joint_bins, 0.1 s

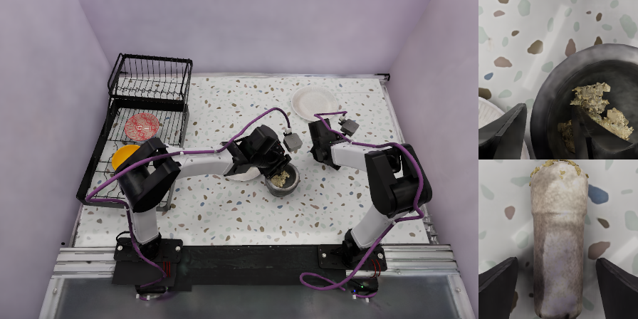R joints 18 97 45 -8 39 45, 351 -280 21, 56 -48 -68, -63 -78 2, 62. L joints -54 103 63 -1 6 5, 266 -80 80, 36 -67 -65, -88 -48 1, 36. Camera -195 32 942, 49 1 -87, 4 -100 1

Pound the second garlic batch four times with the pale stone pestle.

128 128 128 128 128 128 172 128 128 128 128 128 128 94
